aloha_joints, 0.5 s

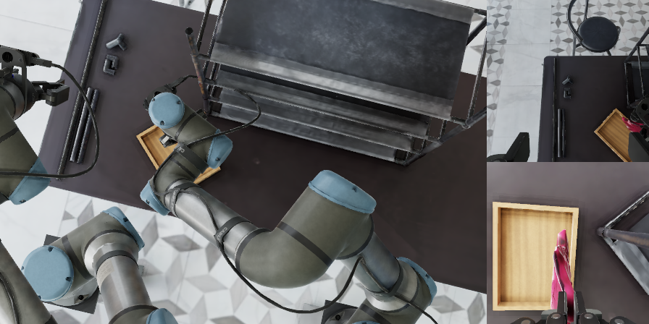R joints -25 -126 -96 -51 86 16, 408 157 181, 7 -6 -100, 74 -66 9, 9. L joints -45 -53 -111 -85 72 41, 371 410 617, 48 1 -88, 0 -100 -1, 88. Camera 91 -62 1993, 15 3 -99, 23 -97 0
[-0.784, -0.924, -1.931, -1.491, 1.250, 0.723, 1.00, -0.442, -2.200, -1.669, -0.888, 1.501, 0.287, 0.10]

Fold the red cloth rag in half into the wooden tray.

[-0.784, -0.924, -1.931, -1.491, 1.250, 0.723, 1.00, -0.438, -2.224, -1.628, -0.904, 1.501, 0.284, 0.00]
